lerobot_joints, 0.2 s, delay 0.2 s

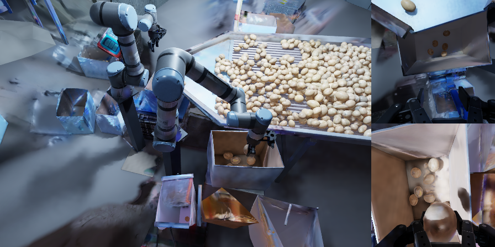R joints -138 -96 -122 -53 90 3, 204 -675 83, -1 1 -100, -78 -63 0, 54. L joints -57 -86 -128 -56 90 101, 403 355 110, 0 0 -100, -93 -38 0, 67. Camera -490 -894 1203, 41 43 -80, 72 -70 0
{"right_j1.pos": -138.1, "right_j2.pos": -96.1, "right_j3.pos": -121.9, "right_j4.pos": -52.5, "right_j5.pos": 90.0, "right_j6.pos": 3.0, "right_grip.pos": 62, "left_j1.pos": -56.7, "left_j2.pos": -85.9, "left_j3.pos": -128.1, "left_j4.pos": -56.1, "left_j5.pos": 90.2, "left_j6.pos": 100.8, "left_grip.pos": 76}

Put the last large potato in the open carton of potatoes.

{"right_j1.pos": -138.3, "right_j2.pos": -96.3, "right_j3.pos": -121.8, "right_j4.pos": -52.3, "right_j5.pos": 89.9, "right_j6.pos": 2.7, "right_grip.pos": 16, "left_j1.pos": -56.7, "left_j2.pos": -85.9, "left_j3.pos": -128.1, "left_j4.pos": -56.1, "left_j5.pos": 90.2, "left_j6.pos": 100.8, "left_grip.pos": 75}
